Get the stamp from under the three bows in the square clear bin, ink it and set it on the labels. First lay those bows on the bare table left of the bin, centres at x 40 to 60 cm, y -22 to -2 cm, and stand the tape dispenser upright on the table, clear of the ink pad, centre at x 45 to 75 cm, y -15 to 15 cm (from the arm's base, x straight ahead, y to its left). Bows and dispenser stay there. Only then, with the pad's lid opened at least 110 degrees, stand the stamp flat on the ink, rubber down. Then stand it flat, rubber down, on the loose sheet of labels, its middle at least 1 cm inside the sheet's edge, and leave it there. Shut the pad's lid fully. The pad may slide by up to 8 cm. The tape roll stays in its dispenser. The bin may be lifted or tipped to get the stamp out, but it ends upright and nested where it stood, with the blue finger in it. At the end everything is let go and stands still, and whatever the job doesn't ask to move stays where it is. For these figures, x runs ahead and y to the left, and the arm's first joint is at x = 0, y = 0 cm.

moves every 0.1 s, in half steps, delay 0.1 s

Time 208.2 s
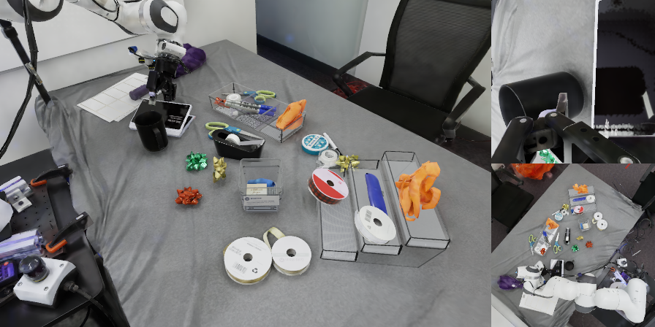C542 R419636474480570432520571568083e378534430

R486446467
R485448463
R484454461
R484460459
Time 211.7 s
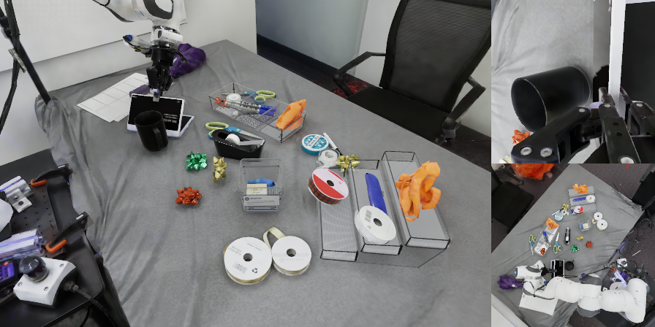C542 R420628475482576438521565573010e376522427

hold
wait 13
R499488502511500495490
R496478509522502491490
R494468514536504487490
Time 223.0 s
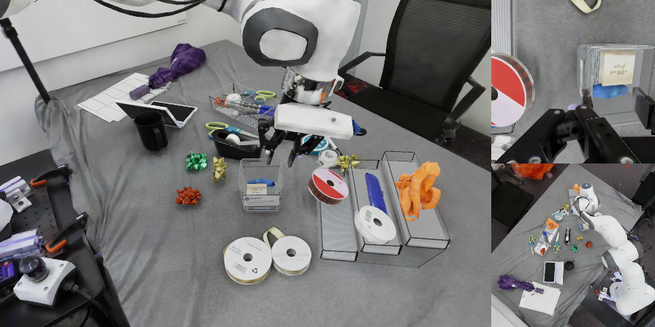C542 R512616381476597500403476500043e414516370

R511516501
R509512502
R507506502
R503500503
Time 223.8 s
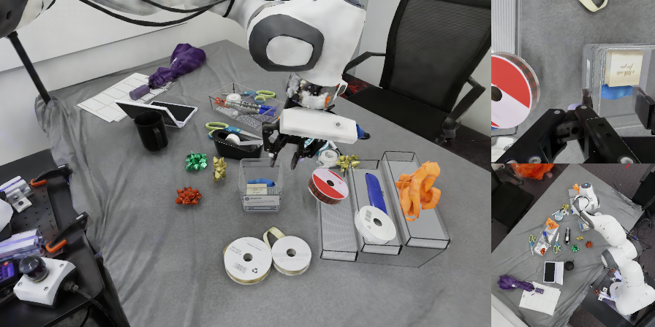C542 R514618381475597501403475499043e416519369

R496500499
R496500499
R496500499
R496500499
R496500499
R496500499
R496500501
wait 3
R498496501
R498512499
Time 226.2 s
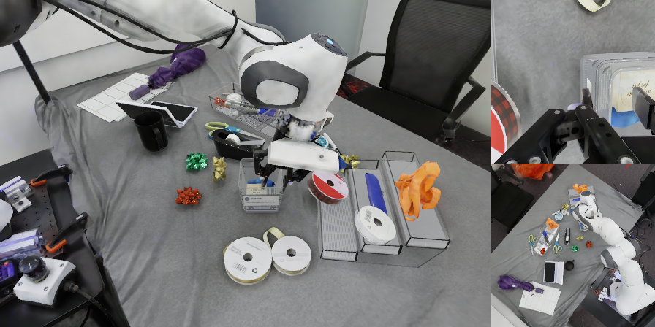C542 R509636381474596500404474502043e417522369

R515514502
R515512502
R515512502
R513512502
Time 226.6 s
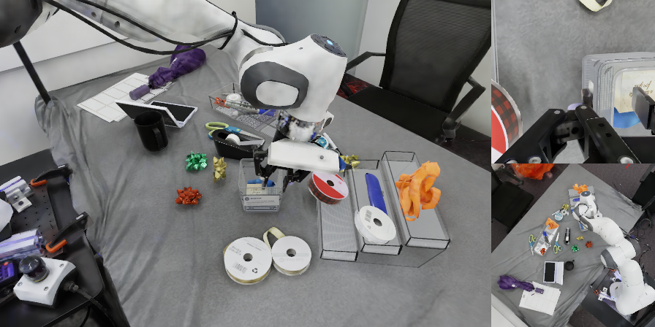C542 R509636381474597500403474502043e417522369

R511510501
R509506502
R507502502
R507500502
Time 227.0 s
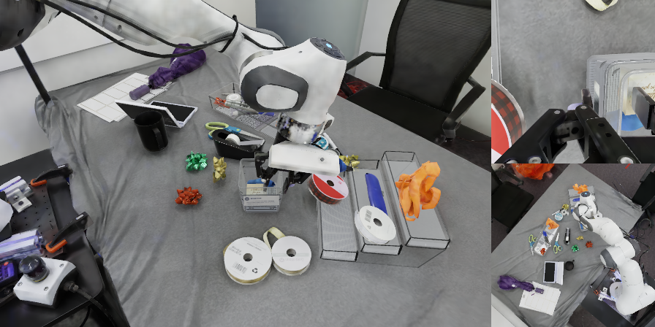C542 R510637381475597500403475502043e417523370

R504498501
hold
hold
hold
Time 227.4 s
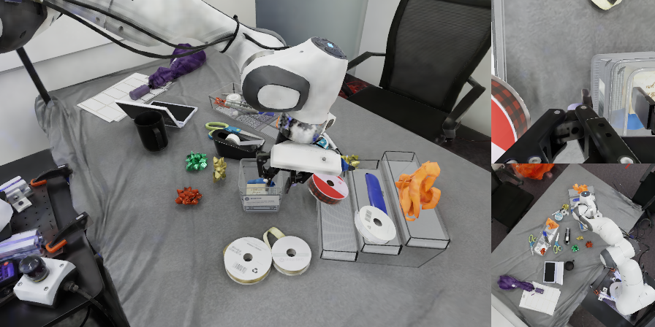C542 R511637381476597500403476502043e418523370

R496500499
R496500499
R496500499
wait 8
R501508502
R501518502
R501526502
R502532501
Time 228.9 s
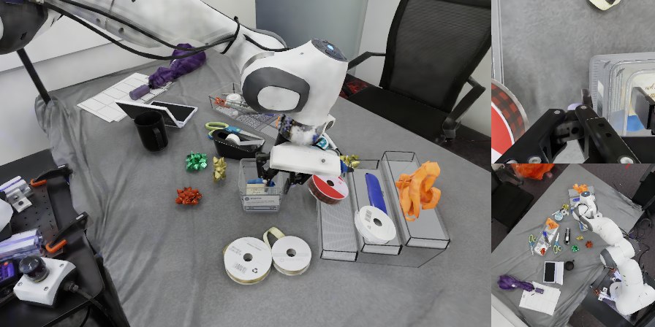C542 R510638381475597501403475502043e418524369

R507526502
R509522502
R509522502
R509522502
R509522502
R509522502
R509522502
R509522502
R509522502499502498492
R511522501499502498492
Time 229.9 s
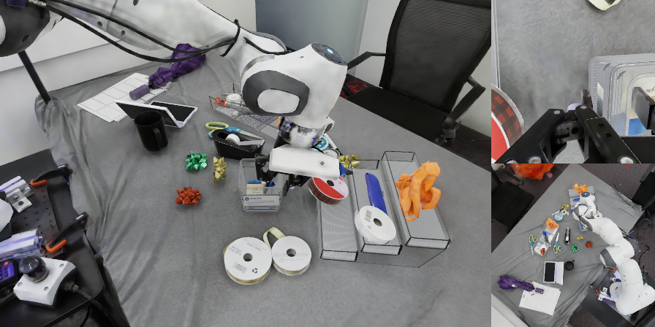C542 R510639381474597501403474502042e418524369

R513522502501502498486
R513526500501500498492
R513526500499500498486
R511528501499500498491
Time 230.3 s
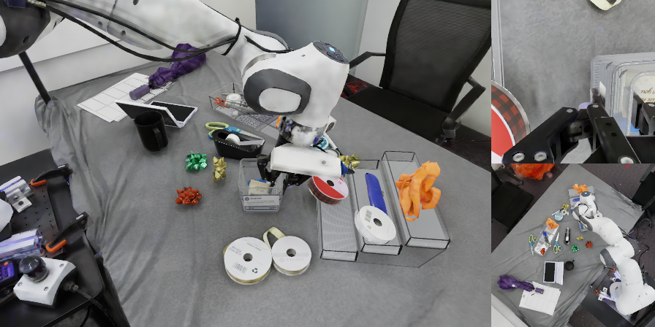C542 R511639381475597501403475503025e418525369

R509528502499500498494
R506526500
R509518502
R511508503
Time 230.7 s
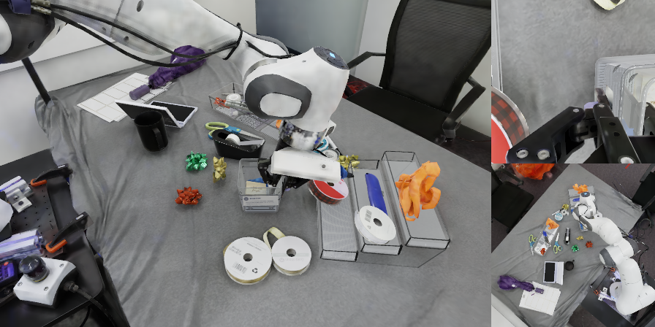C542 R511641381474597501403474503018e419527369

R513504502
R513504502
R509504502
R506504500
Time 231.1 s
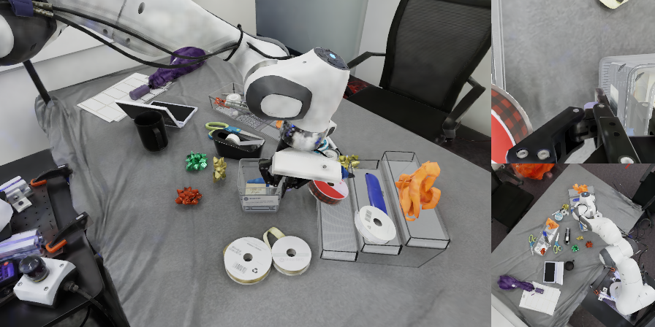C542 R512642381475597501403475503018e419527369

R504504499
hold
hold
hold
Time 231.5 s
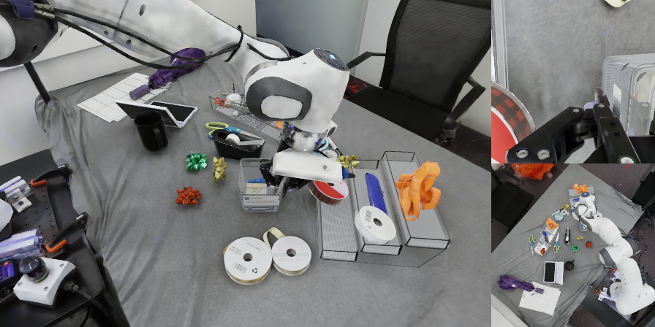C542 R512642381476597501403476503018e419528369

hold
R499484498
R497470497
R497450497
R493434496499500498500
R489410497500500492500
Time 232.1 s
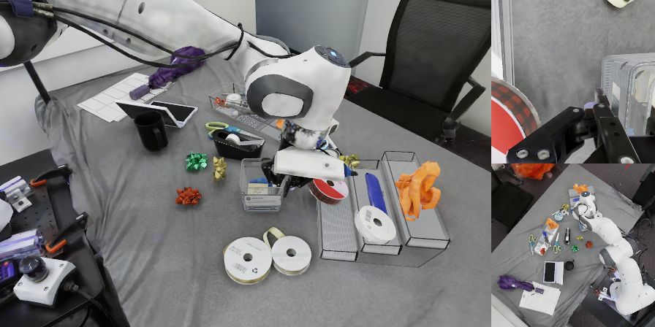C542 R514640381477597501403477503018e419527369

R480392497498498486500
R474384497497498482500
R466380497497498482500
R447400497497498482521
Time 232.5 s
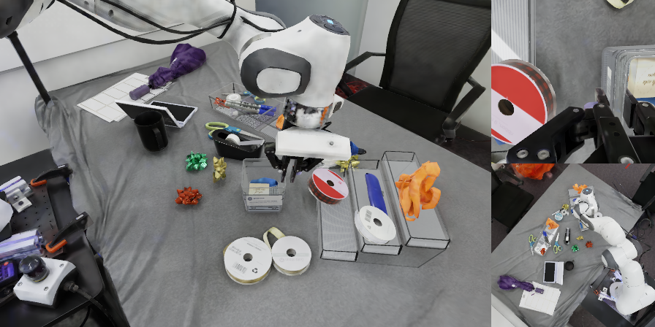C542 R518627381486599502401486503018e415517369

R432424495497500482521
R410462493495500485518
R396492493496498487508
R404514493495498491500
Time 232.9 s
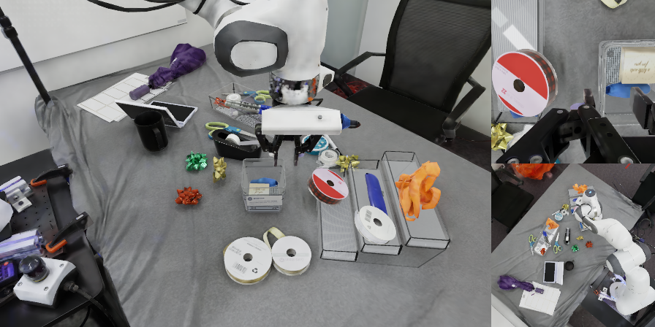C542 R515617382497600502400497503040e408504369

R418524491495498497500
R439514491
R455502490
R466492491
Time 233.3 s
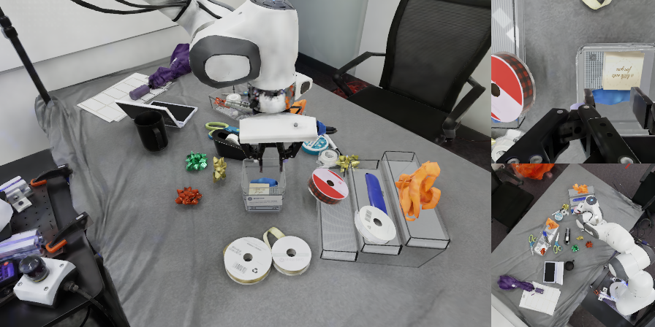C542 R508621382499600502400499503040e404499369

R471488492
R471486492
R471488492
R473490493
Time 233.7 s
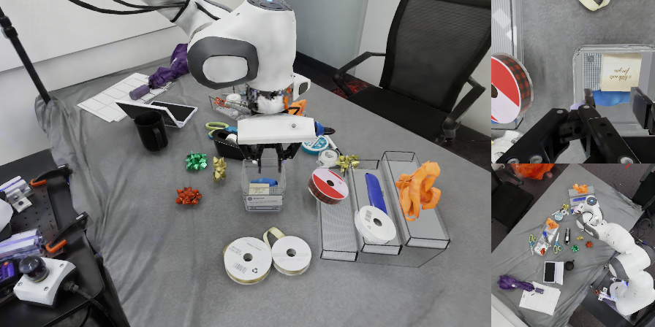C542 R507621381500600501400500503040e403498369

R478494496
R486500496
R493504496
R499504496
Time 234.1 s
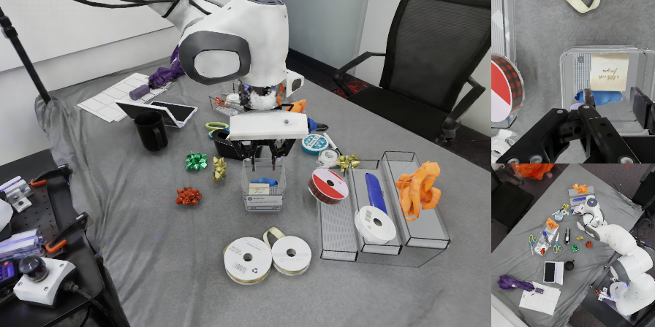C542 R504619381499600500400499502040e401496369

R503504497
R506502500
R506502500
R505502503
R505502503
R505502503
R506502500
R506502500
R506502500
R504502501
R504502499
R502504499
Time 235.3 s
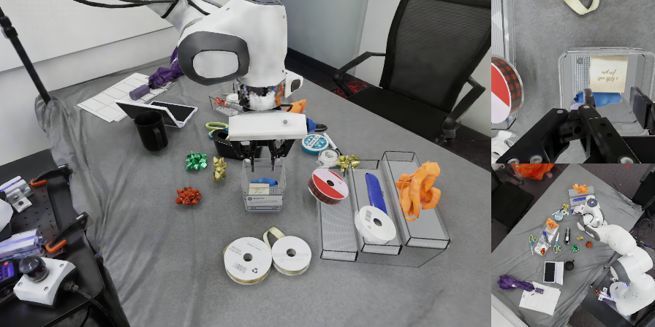C542 R504619381499600500400499502040e400496369

R502504499
hold
hold
hold
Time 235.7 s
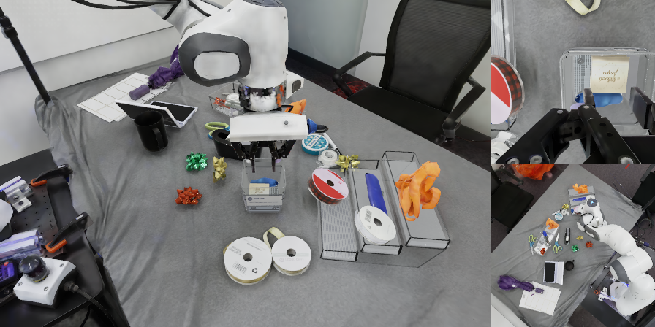C542 R504620381499600500400499502040e401496369

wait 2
R513496500500500508500
R527494500501502518500
R544492502502502529500
R561494503502502537500
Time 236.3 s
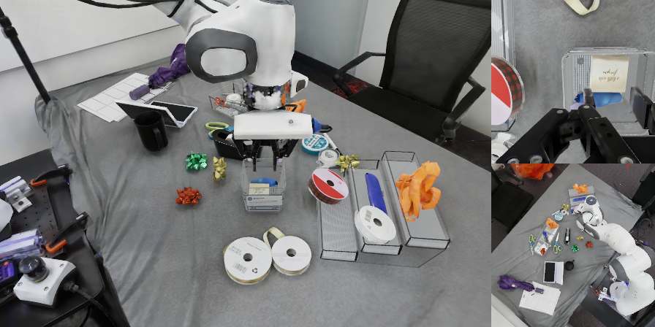C542 R505619381495600499400495503040e403499369

R564500506504502534500
R561506509505502530500
R548512513506502519500
R532512516507502510500
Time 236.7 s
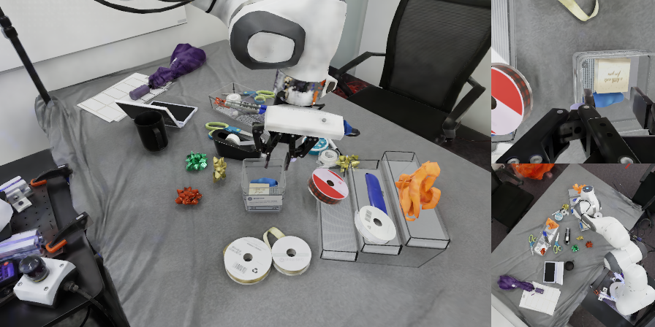C542 R511617379479598498402479503040e412511369

R520508517507502504500
R511500516509502504500
R505494515509502504500
R502494514509502504500
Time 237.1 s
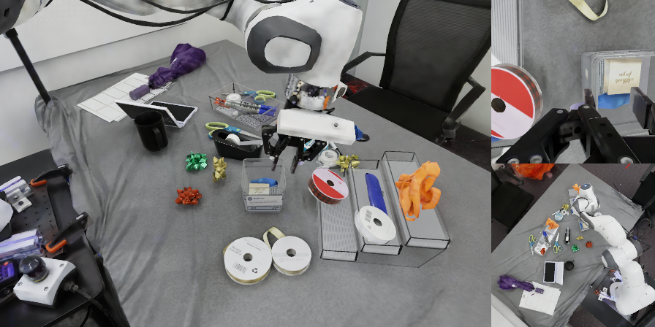C542 R514619380476597498403477504040e416519369

R501496510507500502500
R500500506
R499502504
R497502503
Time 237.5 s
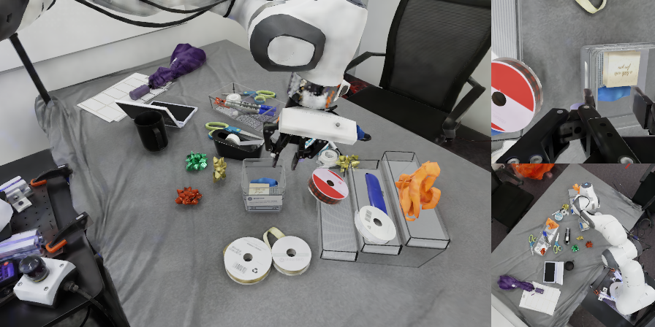C542 R515618381475597501403475504040e416520368

hold
hold
hold
hold
R498520499
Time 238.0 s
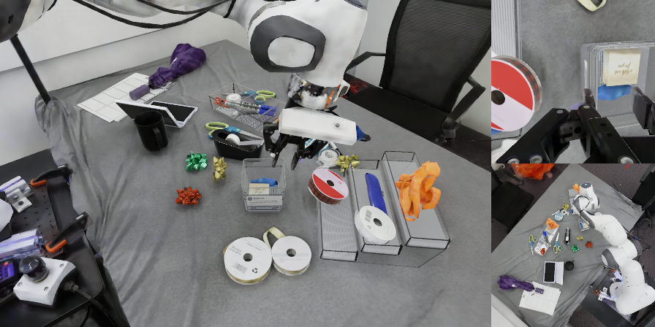C542 R515619381475597501403475504040e417520368

R498540499
R496560499
R496576499
R494580500
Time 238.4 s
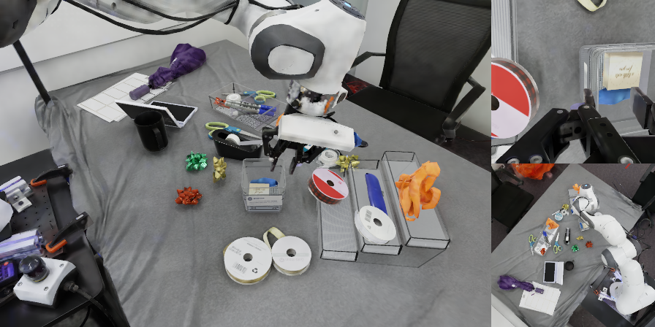C542 R514623381474596501404474503040e417522368

R492580500
R492566500
R492554500
R496532501
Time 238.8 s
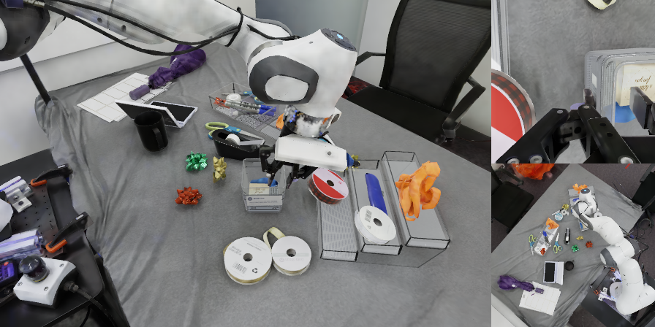C542 R512634381473596501404473503040e418525369

R498516501
R502506499
hold
hold
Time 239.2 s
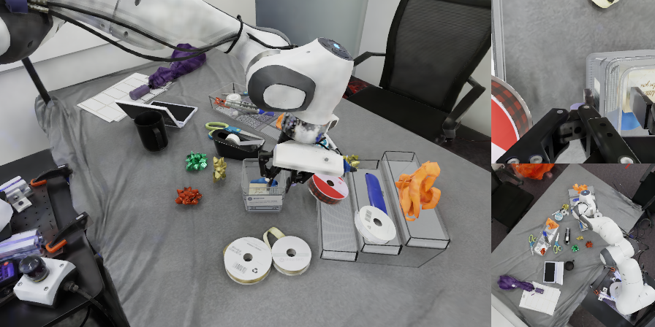C542 R511637381473596501404473503040e419526369

R500512500
R498522501
R494526500
R496530499
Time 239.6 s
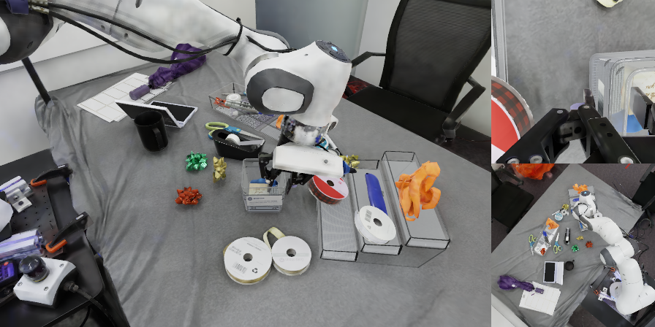C542 R512639381475597501403475503040e419526369

R498524501
R498524501
R498524501
R498524501
R498524501
R498524501
R498524501
R498524501
R500524500499500498494
R502524499499500498494
R504526499499500498489
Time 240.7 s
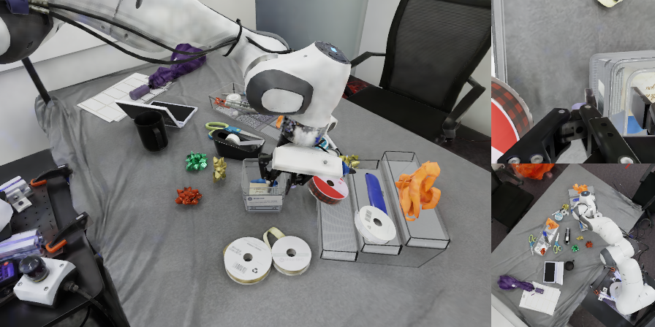C542 R512639381475597501403475503035e419526369

R504526499500500500493
R502526499
R500528500
R500528500
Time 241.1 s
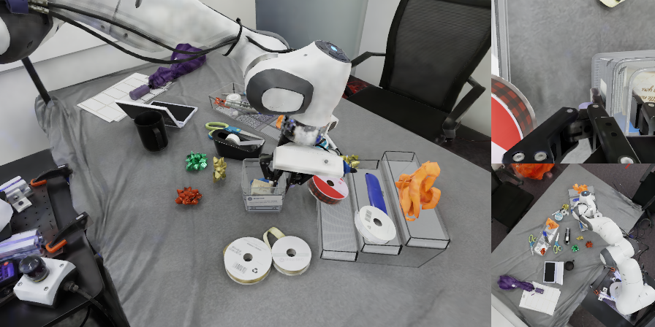C542 R512639381476597501403476503026e419526369

R500528500
R500528500
R500528500
R500528500
R500528500
R502528499
R504528499
R506528500500500500492
R508528500500500500492
R508528500500500500494
R508526500
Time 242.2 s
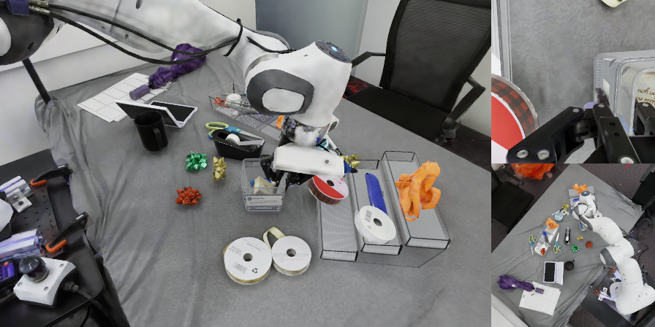C542 R513639381476597501403476503018e419527369

R510520499
R513510500
R513504500
R513502500
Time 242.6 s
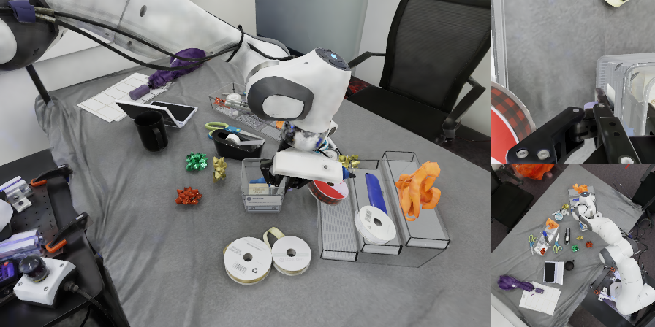C542 R512642381475597501403475503018e420528369

R510504499
R506504500
R502504499
hold
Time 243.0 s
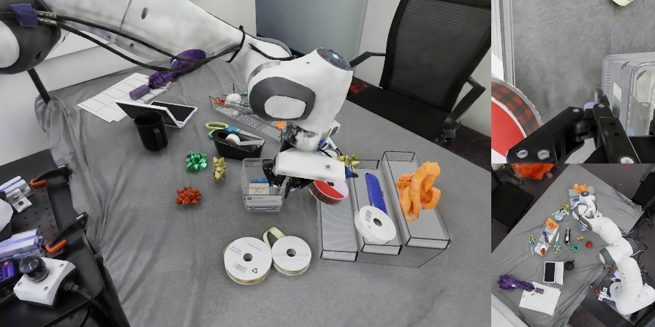C542 R514642381476597501403476503018e420530369

hold
hold
hold
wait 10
R499486498498500501521
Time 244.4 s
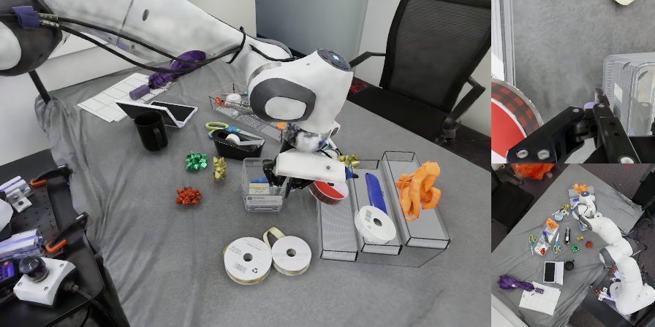C542 R514643381476597502403476503018e420530369

R499474498498500501521
R498468499498500501518
R491464498498500501509
R483472499
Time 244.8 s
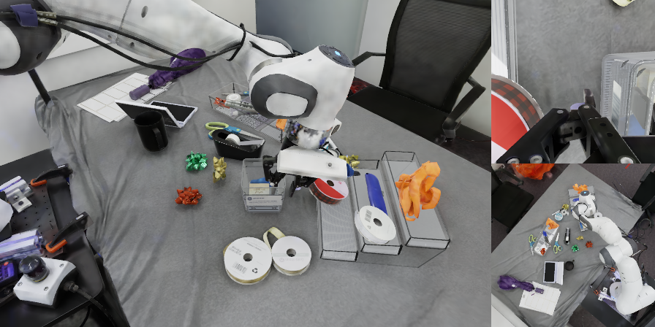C542 R514640381476597501403476503039e420529369

R472482498
R470492498
R473496500
R481496499
